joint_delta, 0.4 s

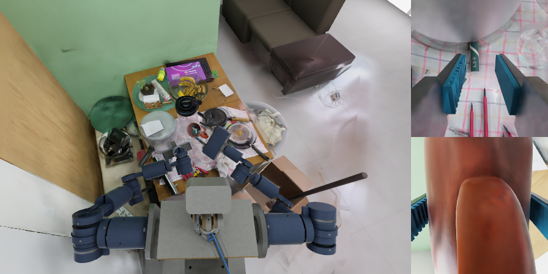R joints 121 -96 37 88 1 -23 -19, 505 26 319, 64 77 -1, -60 49 -64, 74. L joints -122 -100 164 -78 5 101 -95, 513 179 86, 50 23 -83, 42 -91 0, 26. Camera -85 18 1288, 49 -3 -87, -2 -100 2

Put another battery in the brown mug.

R500500500500500500500459 L506504498535505477480499
